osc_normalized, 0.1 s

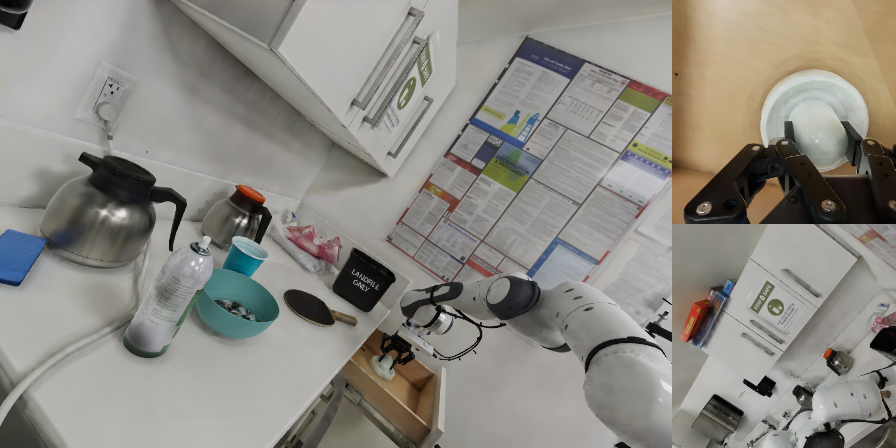R 584 -469 -128, 1 1 -100, 75 66 2, 44. Camera 68 667 380, 70 -70 -14, -53 -65 54

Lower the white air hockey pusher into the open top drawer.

[0.000, 0.000, 0.000, 0.000, 0.000, 0.000, 0.92]
